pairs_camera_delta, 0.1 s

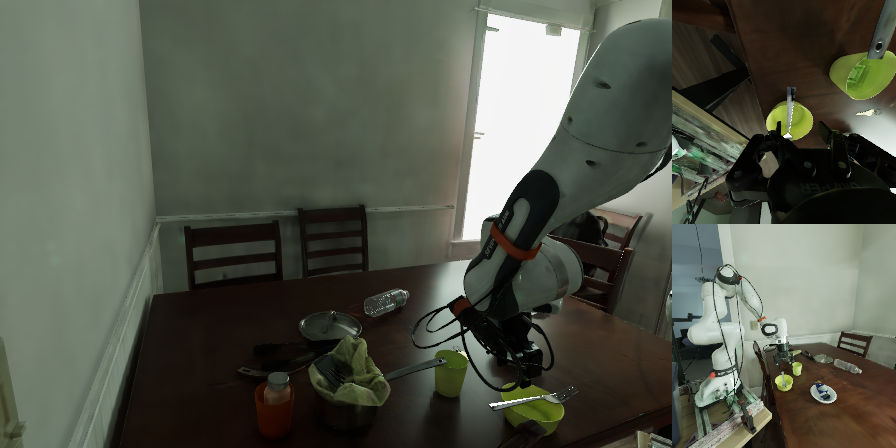R 365 308 766, 19 94 29, -22 -25 94, 64. Camera 575, 4 -97 -23

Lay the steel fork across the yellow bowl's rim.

position x=+1 y=-9 z=-13 rotation rx=-1.0 ry=+0.9 rz=-0.9 grip=+21
